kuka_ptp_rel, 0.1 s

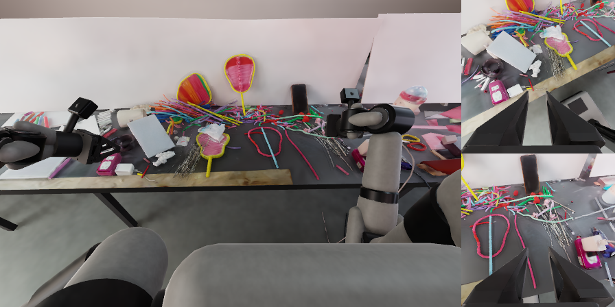R joints -1 10 18 -137 33 89 19, 550 -288 165, 74 -11 -66, -14 -99 1, 35. L joints 41 67 81 -133 59 64 -47, 420 395 201, 65 -31 -70, -42 -91 1, 30. Torso joints 532. Base. Camera 66 61 535, 70 0 -71, 0 -100 0

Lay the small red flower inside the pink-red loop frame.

R: GRIP(36.3)
L: GRIP(29.9)
SET_base({forward 4.8, left 1.4, turn_left 0.00})
